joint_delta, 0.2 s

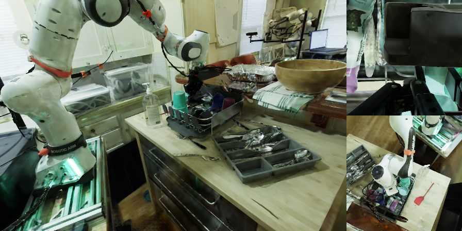R joints -16 33 31 -100 -3 127 -95, 626 168 155, -10 21 -97, -95 -30 4, 24. Camera 203 -671 490, 30 85 -43, 92 -38 -10

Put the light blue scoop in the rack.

R510518486501482538510476
